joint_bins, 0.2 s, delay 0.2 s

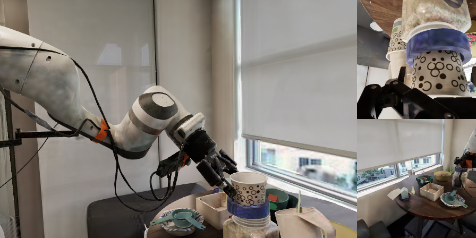R joints 7 -19 -4 -132 -54 128 88, 547 -102 200, 42 -59 -69, 82 58 0, 88. Camera 162 -555 412, 44 89 -7, 89 -45 -2

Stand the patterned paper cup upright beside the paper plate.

128 128 128 128 128 127 127 252
